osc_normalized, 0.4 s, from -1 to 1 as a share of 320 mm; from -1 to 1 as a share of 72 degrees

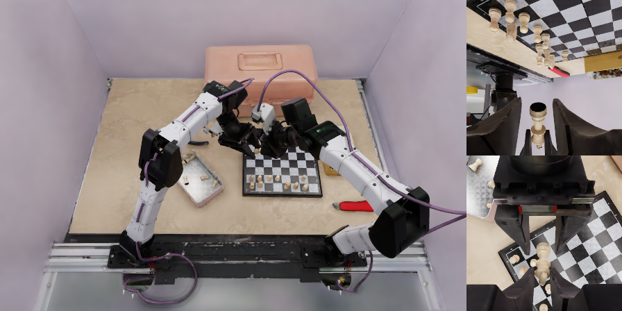R 289 -85 196, 36 61 -71, 86 -51 0, 16. L 305 -55 152, -26 -42 -87, 86 -51 -1, 34. Camera -162 13 956, 49 0 -87, -1 -100 0

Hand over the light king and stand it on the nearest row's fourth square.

[0.000, 0.000, 0.002, 0.000, 0.000, 0.000, 0.84, 0.021, 0.043, 0.047, 0.001, 0.002, -0.001, 0.25]
